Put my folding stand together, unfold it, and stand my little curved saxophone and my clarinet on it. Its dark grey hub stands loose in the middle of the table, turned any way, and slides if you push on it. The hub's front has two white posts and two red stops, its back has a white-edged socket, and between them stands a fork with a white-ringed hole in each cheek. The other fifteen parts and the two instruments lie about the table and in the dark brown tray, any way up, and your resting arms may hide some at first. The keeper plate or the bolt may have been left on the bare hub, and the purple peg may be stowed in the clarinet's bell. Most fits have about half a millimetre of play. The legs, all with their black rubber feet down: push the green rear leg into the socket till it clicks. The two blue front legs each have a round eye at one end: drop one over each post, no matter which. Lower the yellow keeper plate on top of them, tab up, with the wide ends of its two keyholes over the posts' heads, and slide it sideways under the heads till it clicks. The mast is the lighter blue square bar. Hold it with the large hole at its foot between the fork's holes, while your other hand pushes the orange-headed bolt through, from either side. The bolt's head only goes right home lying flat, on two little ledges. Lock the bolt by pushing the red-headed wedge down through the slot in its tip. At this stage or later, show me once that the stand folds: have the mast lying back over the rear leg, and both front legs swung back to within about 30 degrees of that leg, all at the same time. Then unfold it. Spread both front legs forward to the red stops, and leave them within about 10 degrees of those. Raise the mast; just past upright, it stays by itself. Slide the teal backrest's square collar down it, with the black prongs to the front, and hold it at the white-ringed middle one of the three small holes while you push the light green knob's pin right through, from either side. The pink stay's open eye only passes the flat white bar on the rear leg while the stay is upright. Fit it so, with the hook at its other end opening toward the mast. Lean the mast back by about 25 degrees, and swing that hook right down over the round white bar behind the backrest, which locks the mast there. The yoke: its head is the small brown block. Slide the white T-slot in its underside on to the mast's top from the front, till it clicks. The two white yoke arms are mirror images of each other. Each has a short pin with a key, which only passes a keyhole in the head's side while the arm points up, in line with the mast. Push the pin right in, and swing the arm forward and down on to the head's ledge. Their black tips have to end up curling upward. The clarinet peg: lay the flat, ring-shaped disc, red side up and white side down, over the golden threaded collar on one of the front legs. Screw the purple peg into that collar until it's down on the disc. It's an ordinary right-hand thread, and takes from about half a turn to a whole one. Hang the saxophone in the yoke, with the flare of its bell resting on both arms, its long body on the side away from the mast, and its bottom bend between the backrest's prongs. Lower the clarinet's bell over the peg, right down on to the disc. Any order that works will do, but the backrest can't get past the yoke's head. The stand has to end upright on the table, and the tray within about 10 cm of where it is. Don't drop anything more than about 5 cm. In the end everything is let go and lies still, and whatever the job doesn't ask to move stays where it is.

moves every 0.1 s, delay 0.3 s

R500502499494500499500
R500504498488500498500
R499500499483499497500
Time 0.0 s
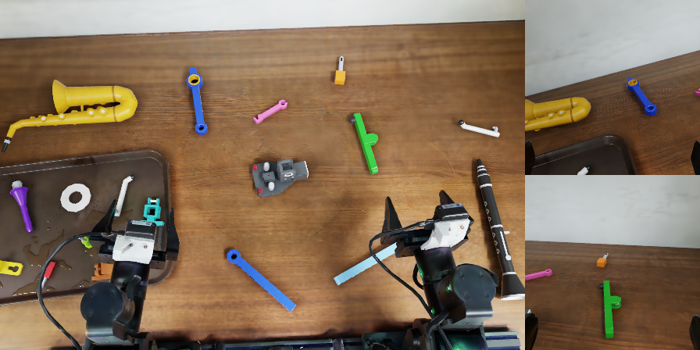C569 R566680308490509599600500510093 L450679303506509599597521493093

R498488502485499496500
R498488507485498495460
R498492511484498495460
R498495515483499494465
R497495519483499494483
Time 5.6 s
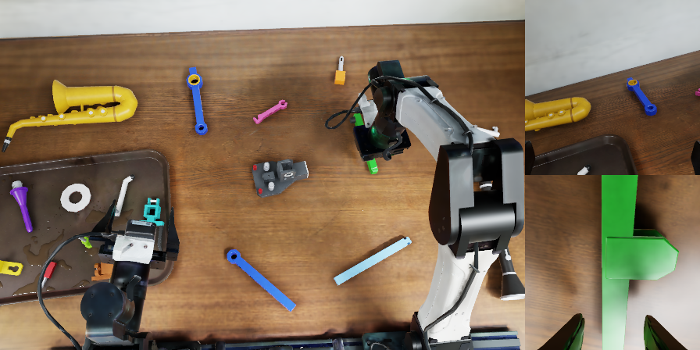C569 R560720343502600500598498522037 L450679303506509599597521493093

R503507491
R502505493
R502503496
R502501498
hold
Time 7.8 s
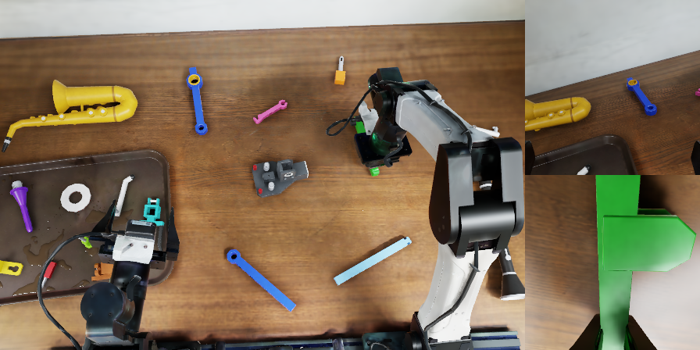C569 R560722339503600494598498522014 L450679303506509599597521493093

R487473497514476500490
R485476495513474499490
R484478494513474499490
R483477494513474499490
R482478493513474499490
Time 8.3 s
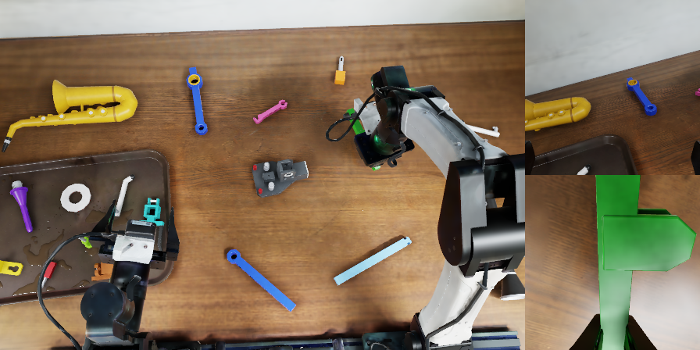C569 R559716340501600508592496539014 L450679303506509599597521493093

R481478493513474500490
R480479492513474500490
R479480491514473500490
R476481490513473501490
R475481489513473501490
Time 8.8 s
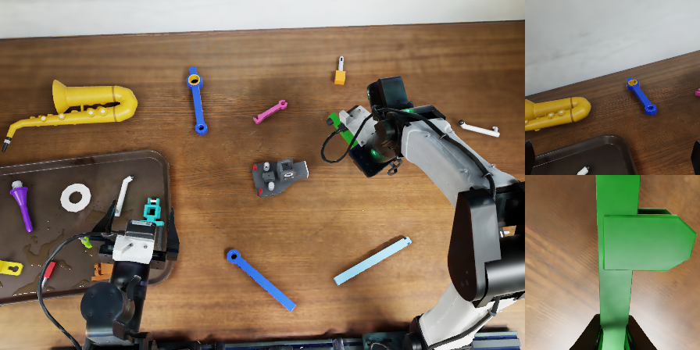C569 R555712338498597522577487562014 L450679303506509599597521493093

R474482489513473501490 L504500496494502498500
R474482489513473501490 L507501493488505495500
R473483488513473501490 L514490491487508492460
R473483488513473502490 L520477492489510490460
R472484487513473502490 L524478494487510490464
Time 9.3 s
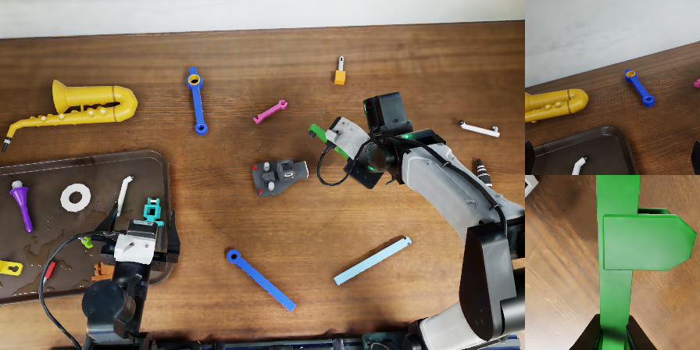C569 R548709336490593535556476579014 L450683303506517598598520491093

R472484487513473502490 L526481496486510489482
R471484486513473501490 L529481499485510489491
R471484486513473501490 L529482501485509489500
R470484486513473501490 L532482504485509488500
R471485485513473502490 L532483505485509488500
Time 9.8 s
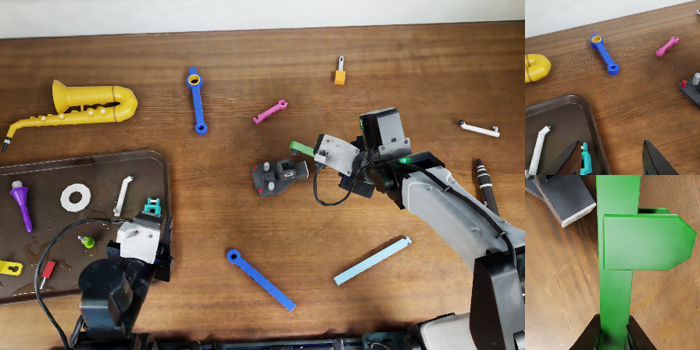C569 R541706333477587544531464588014 L457683299519540589597505477037

R471485484513473502490 L534484507484508488500
R471485484513473502490 L536484507484508488500
R470484484513473502490 L537484509484508487500
R471484483513473502490 L537485509484508487500
R471484483513473502490 L538486510483509487500
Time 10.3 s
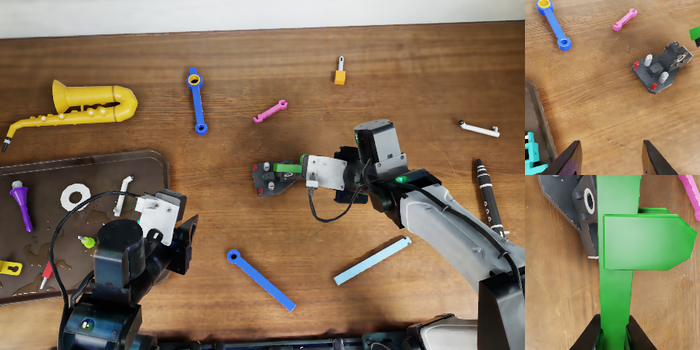C569 R533704330464580547506451587014 L469683300535560572593487466036

R471484483514473502490 L540487509483509487500
R471484483514472502490 L540488510483509487500
R473484482513473502490 L539489508483509487500
R479486485510479502490 L529487507489507489500
R480486486510481503490 L527488505491506489500
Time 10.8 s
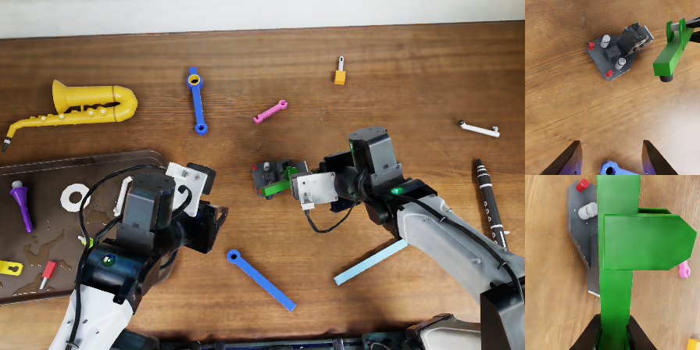C569 R525702326450574546482440578014 L482684303549573548587466464036

R480486486510482503490 L525489505491506490500
R481486486509482503490 L525490506491506490500
R483487487507485503490 L521489505493505492500
R485487488507486503490 L518489504495505492500
R485487489507487503490 L517489504496505493500
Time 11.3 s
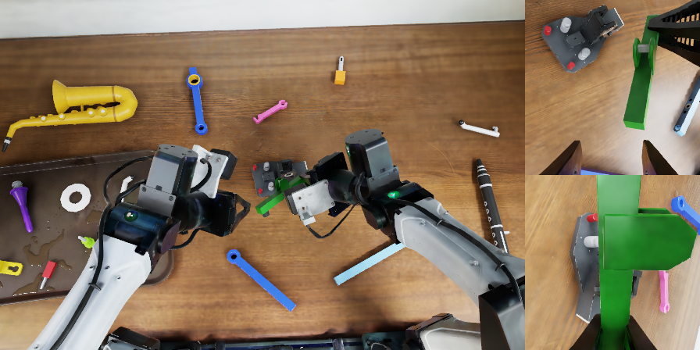C569 R519700324441569541466432565014 L492686305558575530580451466036

R486487489507488503490 L516490504495504493500
R486487489506488503490 L516490505495504493500
R486487489506488503490 L516490505496504493500
R486487490506489503490 L515490505496504494500
R488488491505491503490 L512489504498503495500
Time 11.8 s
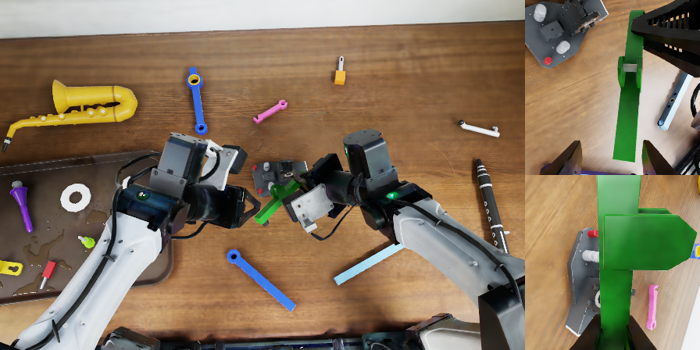C569 R517699322436567538459429557014 L496687306563575520576444468036

R490489492504493503490 L510488504500503495500
R491489493503494503490 L508488504501502496500
R491489493502495503490 L508488504501502496500
R491489494502496503490 L507488505501501496500
R493490495502497503490 L507489504501501496500
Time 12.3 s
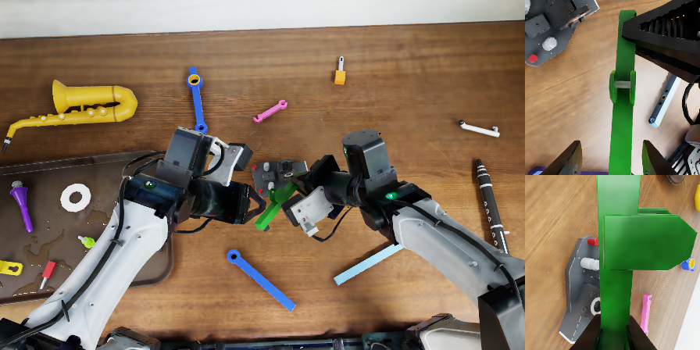C569 R515698321434566536455427552014 L498688306566574515574440470036

R496492497502498502490 L505491503501501497500
R498495499 L504495502
L502497501
hold
hold
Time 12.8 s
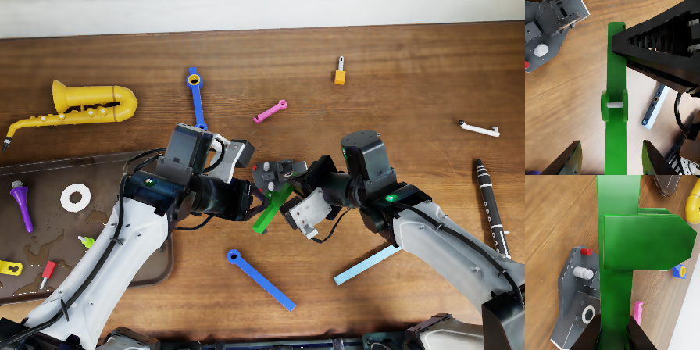C569 R513696320431564534455425549014 L500685307568572515572438469036

hold
L505506503
L510512504500499499500
L508512503
L506516499496498500500
L505519498496498500500
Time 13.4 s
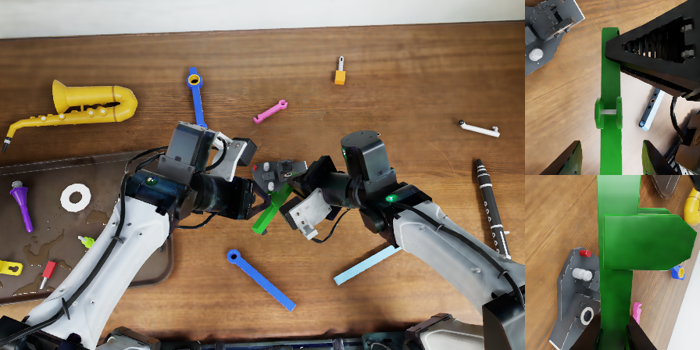C569 R513696320431563534455425549014 L501685308569570515571437467036

L505522497496498500500
L501520494495499501500
R498499498 L502520492495499502500
L501519493496499502500
L501518494497499502500
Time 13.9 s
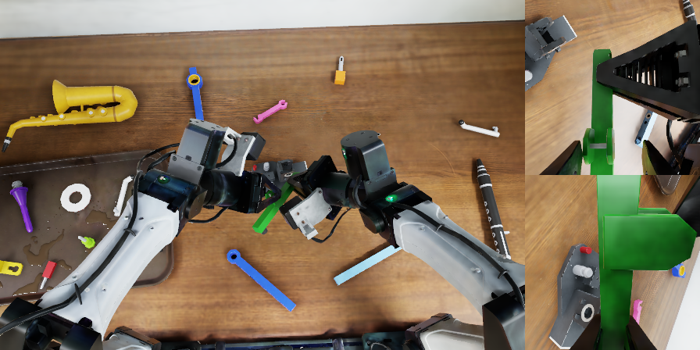C569 R513696320431564535455425549014 L505686311572568517569436467036

L501519494496499503500
L501520494497499503500
L500519494497499503500
L498517494497499503500
L497515493497500503500
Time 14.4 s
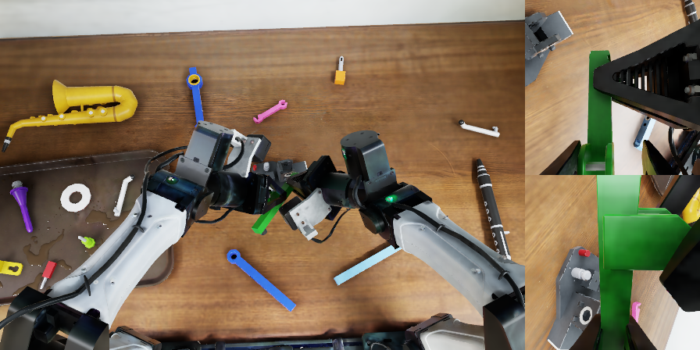C569 R513695320431563534455425548014 L508688311572568516569435468036

L496514494497500502500
L496514494498499502500
L496513494498499502500
L496510495498499502500
L497506498
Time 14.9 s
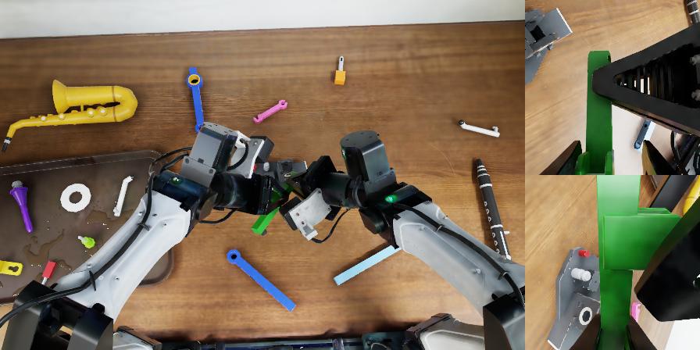C569 R513695320431563534455425548014 L509690311572568516569435468036

L497504499
L498503500
hold
hold
L500499501500500500472
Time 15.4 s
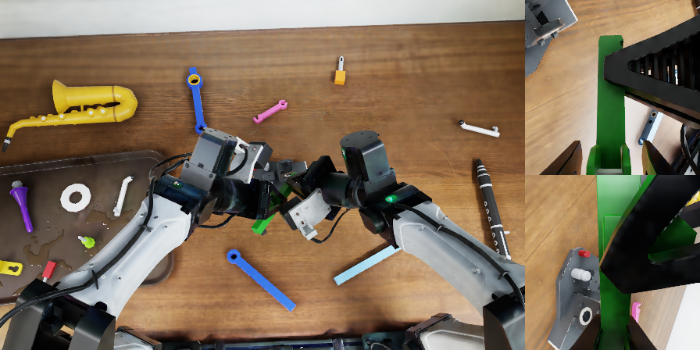C569 R513695320431563534455425549014 L508693309571569514570435470036

L500499500500500500472
L500499501500500500487
L499500501500500501490
L499500501500500501490
L499500501500500500490
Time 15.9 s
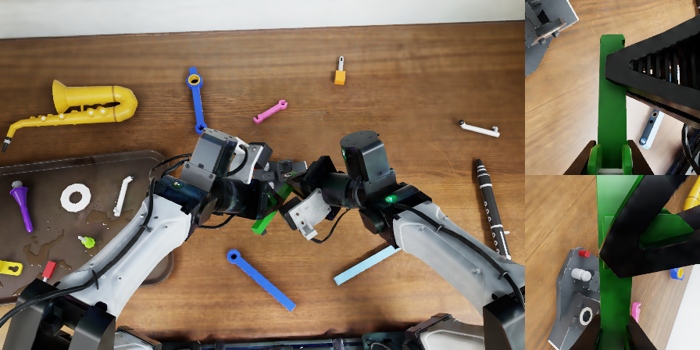C569 R513695320431563534455425549014 L508693309571569514570435470018

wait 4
R501501500500500500514
R501500500500500500513
R501500500500500500511
L501497501
L502496501
L502496501
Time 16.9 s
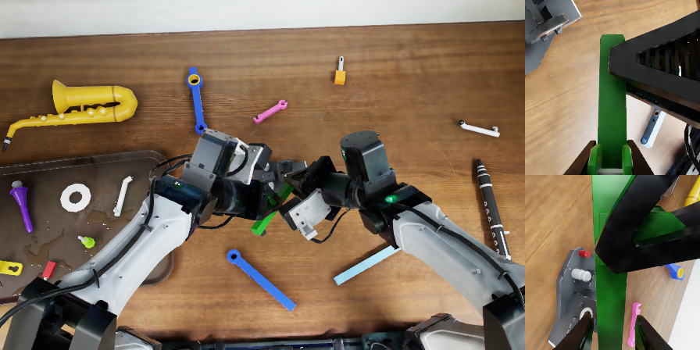C569 R513696320431563534455425549026 L508694309570570514571435471018

L502496501
L501497501
L501497501
L502497501
L502497500
L501497501
L501497501
L501497501
L501497500
L501497501
L501497501
L501498501
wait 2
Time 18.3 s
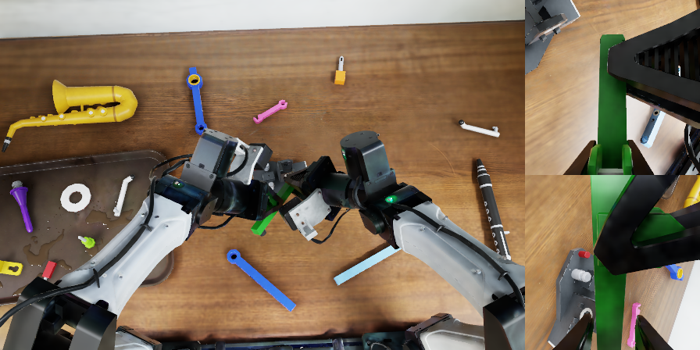C569 R513695319430563534455425549027 L508694309570570514570435470018

hold
R509493496
R518486492
R523479490500501499500
R524477492500502499500
R514484497495504496500 L491490504500494500490
R506487504492508493500 L481481508500488500490
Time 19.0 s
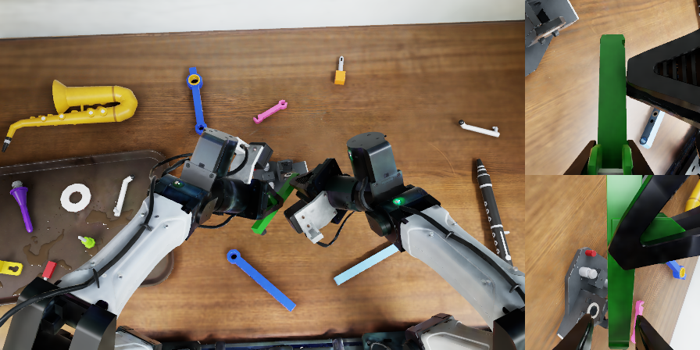C569 R516693317431564533455426550027 L508693309570570514570435470018

R498488514492510492500 L469476512499484500490
R495492519492512491500 L461477517499481501490
R495499518491512491500 L461482518499481502490
R494503519491512491540 L460485517499482502490
R492503520491513491540 L458487517499483501490
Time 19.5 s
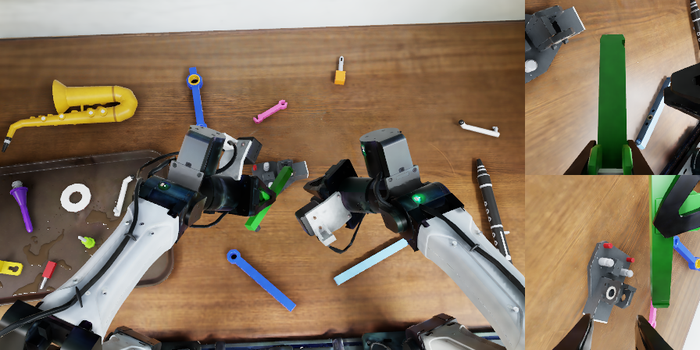C569 R521689313438573529453435560027 L503687311570568520571434475018

R490504520492513491540 L458488517499484501490
R489506521491513491527 L457490516499485501490
R487507522491513491516 L457490516499486501490
R487508522491513491500 L459490515499488501490
R486510521492513491500 L459489514500489501490
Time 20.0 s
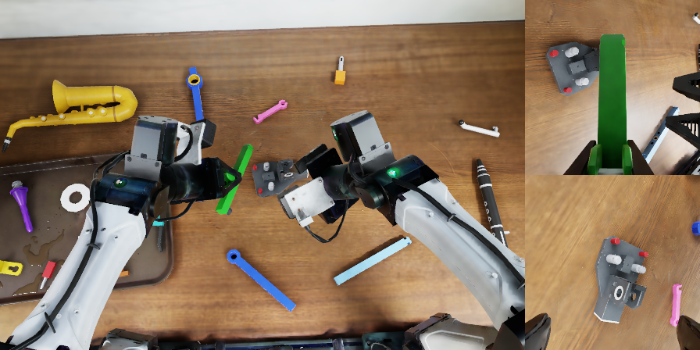C569 R518691317450583524453450573084 L487681317564569534575435491018

R485511522492513491500 L459490514500489501490
R484512521492513491500 L460493513499490501490
R484515521492513491500 L460494514499490500490
R484516521491513491500 L459496514498489500490
R485517520491512491500 L461497513498489500490
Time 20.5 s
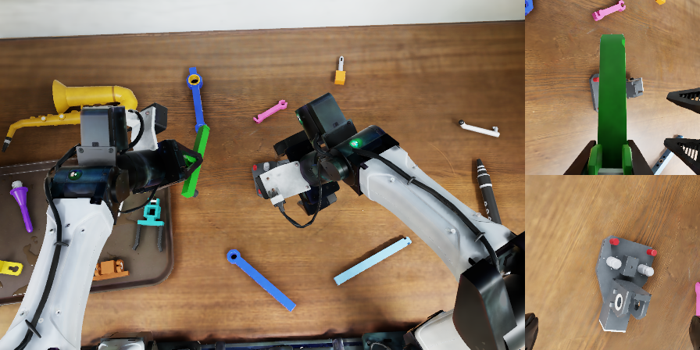C569 R512695322462591517458467584092 L470675324556569546576435505018

R485517519492512491500 L464497512498490500490
R486517516494511492500 L469497510497491500490
R488516514495510493500 L473499508497492499490
R491515512495508494500 L478500506497493499490
R493511511497507495500 L483503503497495499490
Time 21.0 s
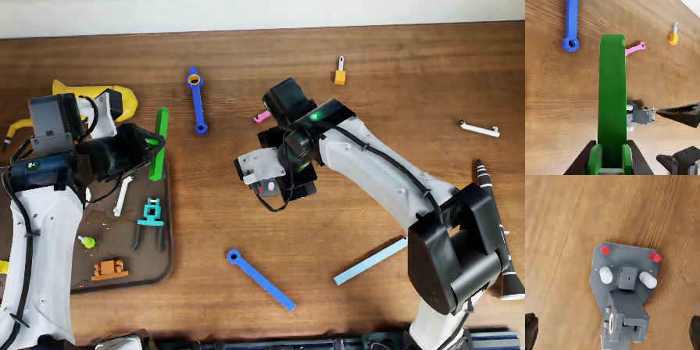C569 R506701327474596508466483592092 L455671330548569555575436515018

R493511510497506495500 L490505501496497499490
R493512509497505495500 L493506500496498499490
R493513509497505495500 L495506500497498499490
R494514508497505494500 L495506500497498499490
R494514508497505494500 L495507499497498499490
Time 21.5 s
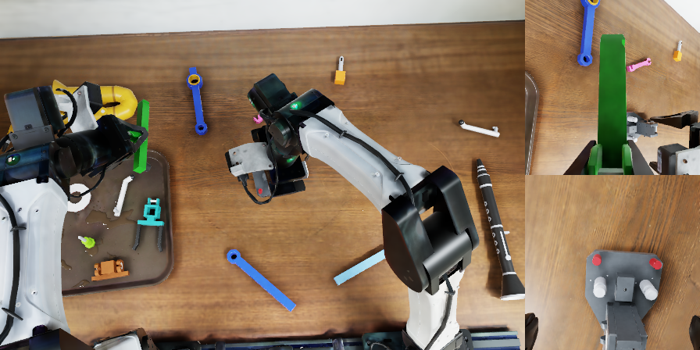C569 R504705329479598502472492596092 L449669332545569557574436520018

R494513508497505495500 L495506499497498499490
R495512507498504495500 L496506499497499499490
R496509506499503496500 L498505499
R497507506501502497500 L499502500
R497506506501501498500
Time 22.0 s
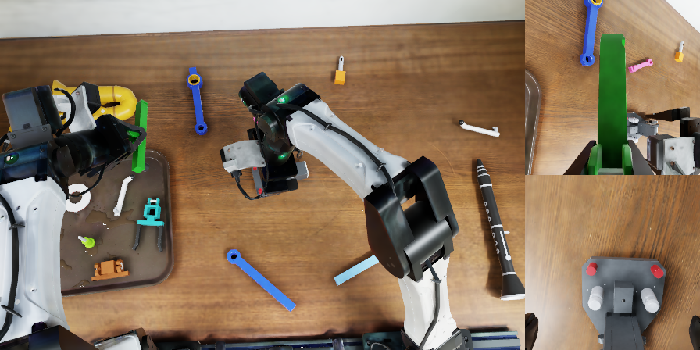C569 R502708329484599498477499597092 L448670332544569557573436521018

R498506506
R498506505
R498506504
R499504503
R499502502
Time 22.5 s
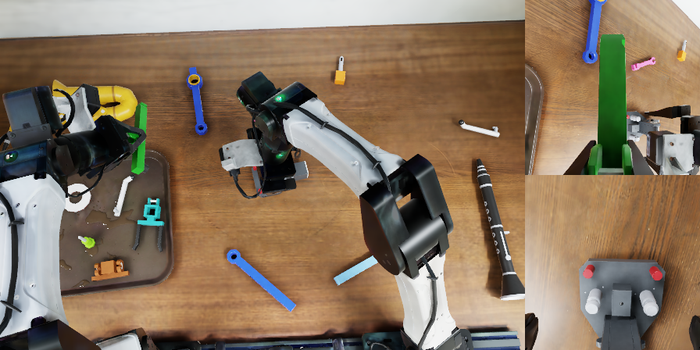C569 R502709330485599497478499598092 L447671332545570556573435522018

hold
hold
hold
R498510500
R497518500
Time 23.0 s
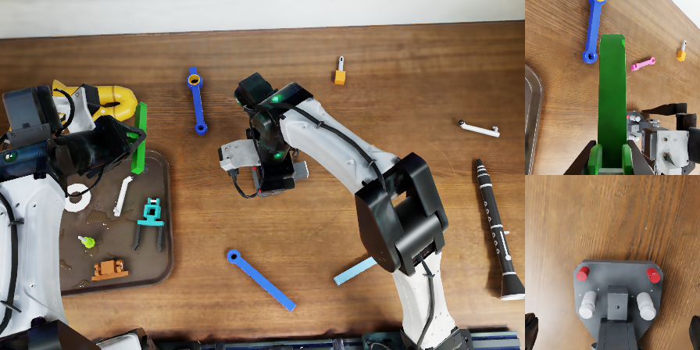C569 R502710331486599498478499598092 L448671332545570556573435522018

R498519499
R500521495
R502522494
R502523493498501498500
R504522492497501498500
R504519491497500498500
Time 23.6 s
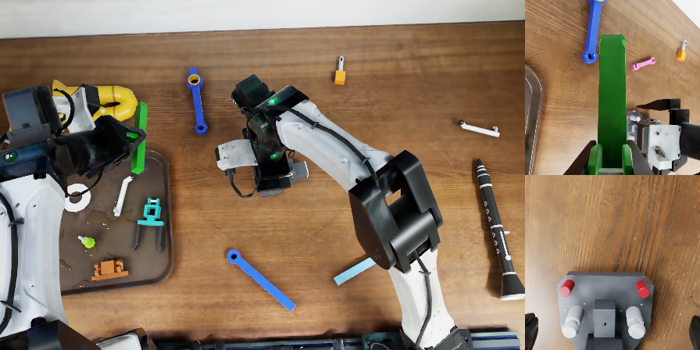C569 R499714333485599500478497598092 L448671332545570556573435522018

R504517492497500498500
R504517492498500498500
R504517492498500498500
R505517491497500498500
R506514492497500498500
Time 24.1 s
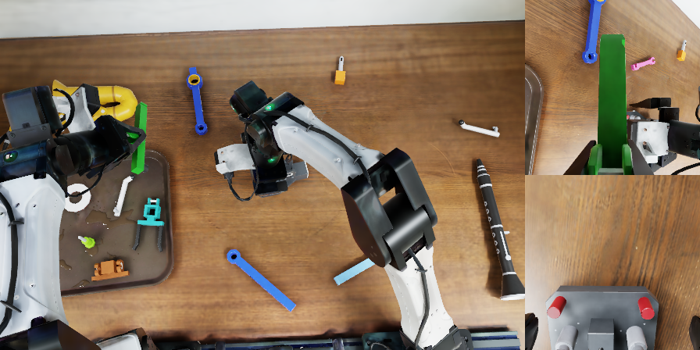C569 R498718333485599500479497598092 L448671332545570556573435522018

R506512492497500498500
R505510493498500498500
R505509493
R505509493
R506509493497500498500
